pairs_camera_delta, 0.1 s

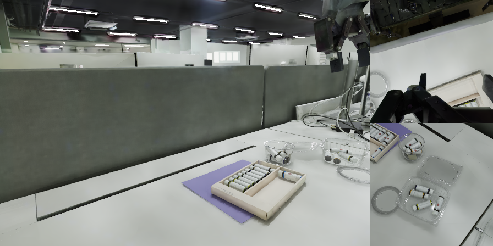R 339 -113 436, 21 97 10, -93 23 -29, 71. Camera 376, -3 -97 -23

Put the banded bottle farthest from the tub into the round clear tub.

position x=+42 y=+13 z=+52 rotation rx=+1.5 ry=+1.5 rz=+2.0 grip=-16
